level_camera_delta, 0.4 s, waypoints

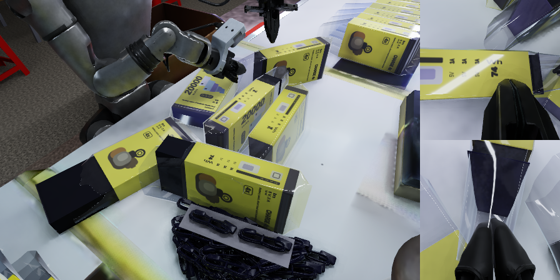R 59 371 612, 68 56 47, 57 0 -82, 0. L 134 320 666, 1 72 -69, -95 -21 -24, 0. Camera 446, -3 70 71, 100 5 0

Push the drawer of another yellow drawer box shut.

R510503508498503497500 L513503493501499498500
